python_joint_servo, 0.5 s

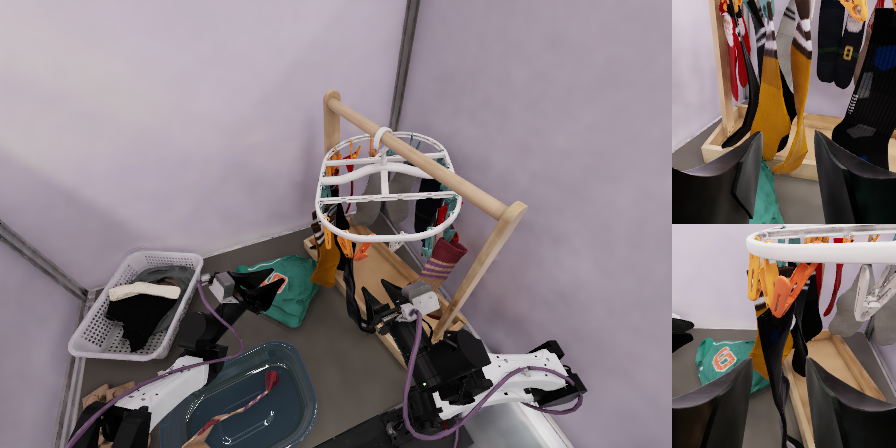R joints 74 26 40 20 69 -32, 199 -235 387, 98 3 18, 3 -100 1, 39. L joints -33 104 57 71 32 -18, 376 -49 283, 37 -87 33, -93 -37 8, 41. Camera -59 -41 916, 63 -26 -73, -38 -92 0
right.servo_j([1.291, 0.462, 0.693, 0.350, 1.196, -0.563])
right.gripper.move(0.039)
left.servo_j([-0.572, 1.819, 1.000, 1.239, 0.562, -0.306])
left.gripper.move(0.041)

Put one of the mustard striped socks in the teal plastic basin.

right.gripper.move(0.040)
left.servo_j([-0.586, 2.141, 1.388, 1.425, 0.700, -0.484])
left.gripper.move(0.060)
